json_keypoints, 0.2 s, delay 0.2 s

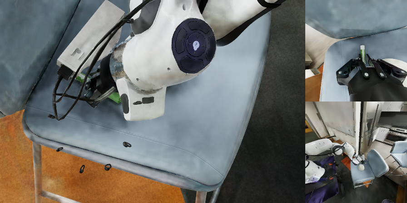R 729 -13 17, 52 -26 -81, -45 -89 0, 25. Camera 580 433 823, 3 -45 -89, -100 -8 0
{"arm": {"points": [665.8, 17.9, 114.4, 738.7, 6.6, 17.2, 718.6, -33.4, 17.1]}}

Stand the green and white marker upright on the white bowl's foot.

{"arm": {"points": [666.1, 18.0, 116.5, 733.8, -3.9, 19.4, 725.0, -21.8, 19.3]}}
